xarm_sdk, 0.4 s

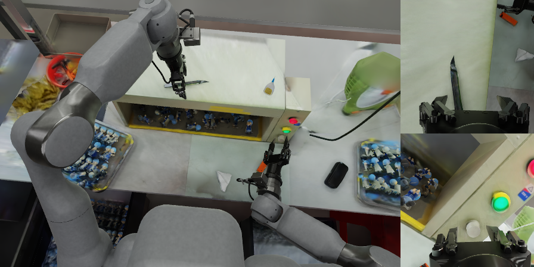R 494 -331 77, 95 -24 -20, -3 -72 69, 50. L 554 37 310, 1 -20 -98, -100 -10 1, 87. Camera 51 -46 1124, 39 2 -92, 9 -100 1
right.set_servo_cartesian([493.6, -331.3, 77.4, 106.4, -43.8, 64.2])
right.set_gripper_position(482)
left.set_servo_cartesian([554.1, 36.8, 310.3, 179.4, -11.3, -84.3])
left.set_gripper_position(843)

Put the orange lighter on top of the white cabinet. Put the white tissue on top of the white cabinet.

right.set_servo_cartesian([493.7, -331.4, 77.6, 106.4, -43.8, 64.1])
right.set_gripper_position(479)
left.set_servo_cartesian([530.6, 28.8, 317.3, 179.6, -14.9, -85.7])
left.set_gripper_position(849)
